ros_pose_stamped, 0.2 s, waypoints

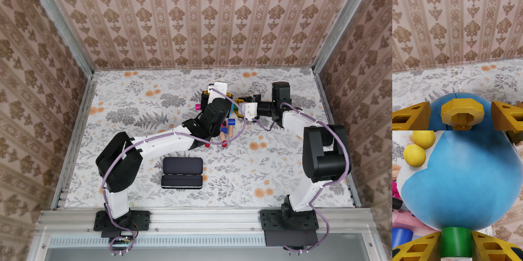R 407 -134 154, 36 86 -37, 71 0 70, 23. L 403 -54 243, 96 -16 -24, -17 -99 0, 52. Camera -154 6 958, 49 2 -87, 0 -100 -3
right_pose: {position: {x: 0.4068, y: -0.1336, z: 0.1545}, orientation: {x: -0.437, y: -0.702, z: -0.555, w: 0.087}}
right_gripper: {position: 0.0235}
left_pose: {position: {x: 0.4025, y: -0.0543, z: 0.2428}, orientation: {x: 0.785, y: -0.067, z: 0.614, w: 0.052}}
left_gripper: {position: 0.0516}

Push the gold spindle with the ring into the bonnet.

right_pose: {position: {x: 0.4063, y: -0.1316, z: 0.1555}, orientation: {x: -0.434, y: -0.703, z: -0.556, w: 0.086}}
right_gripper: {position: 0.0000}
left_pose: {position: {x: 0.4024, y: -0.0560, z: 0.2420}, orientation: {x: 0.784, y: -0.070, z: 0.615, w: 0.052}}
left_gripper: {position: 0.0514}
